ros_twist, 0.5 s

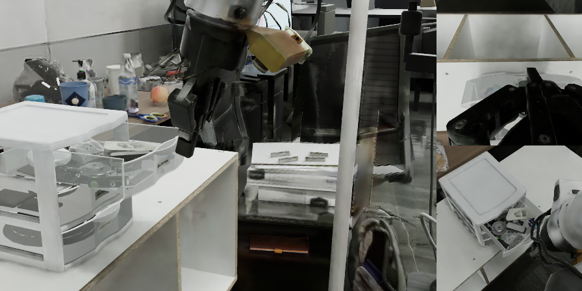R 485 -77 159, 27 1 -96, -3 100 0, 0. Camera 193 508 363, 37 -88 -30, -92 -39 0

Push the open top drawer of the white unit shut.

twist: {linear: {x: 0.118, y: 0.003, z: 0.003}, angular: {x: 0.00, y: 0.00, z: 0.00}}
gripper: {position: 0.000}
